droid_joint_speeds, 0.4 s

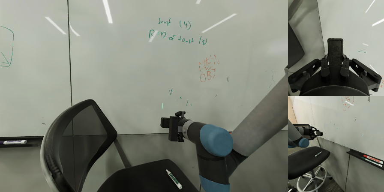R joints -164 -56 122 -230 -117 -79, 605 199 173, 95 -20 -24, 22 -12 97, 44. Camera 133 553 399, 92 -35 -16, -35 -94 6

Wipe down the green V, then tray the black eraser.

[-0.15, 0.04, -0.07, -0.15, 0.18, -0.10, 0.94]
